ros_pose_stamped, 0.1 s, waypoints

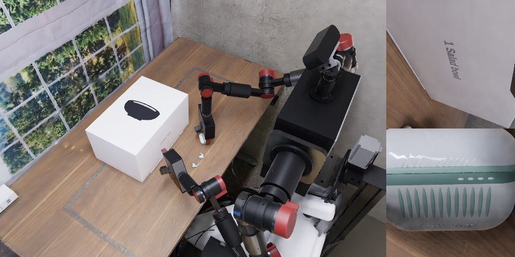R 407 -77 18, -2 -2 -100, 68 -73 0, 62. L 437 192 153, 77 -47 -43, 42 -15 90, 62. Camera -28 759 1190, 34 -55 -76, -85 -52 0
right_pose: {position: {x: 0.4074, y: -0.0771, z: 0.0177}, orientation: {x: 0.930, y: 0.368, z: -0.013, w: 0.004}}
right_gripper: {position: 0.0623}
left_pose: {position: {x: 0.4371, y: 0.1923, z: 0.1531}, orientation: {x: 0.719, y: 0.447, z: 0.239, w: 0.476}}
left_gripper: {position: 0.0618}

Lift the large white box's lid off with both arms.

right_pose: {position: {x: 0.4072, y: -0.0770, z: 0.0289}, orientation: {x: 0.930, y: 0.367, z: -0.009, w: 0.003}}
right_gripper: {position: 0.0700}
left_pose: {position: {x: 0.4381, y: 0.1946, z: 0.1532}, orientation: {x: 0.718, y: 0.447, z: 0.239, w: 0.477}}
left_gripper: {position: 0.0616}
